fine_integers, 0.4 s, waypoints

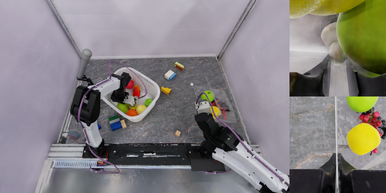R 172 -290 122, 82 -15 -55, 9 -92 38, 2. L 334 246 37, 2 19 -98, -93 35 5, 23. Camera -112 15 853, 50 3 -87, 1 -100 -3
17155,-29006,12177,25025,3637,12943,218,33401,24614,3691,-17069,24803,2244,2293

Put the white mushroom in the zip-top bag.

17177,-29022,12202,25017,3653,12939,0,34984,21695,12645,-17856,24623,1598,0
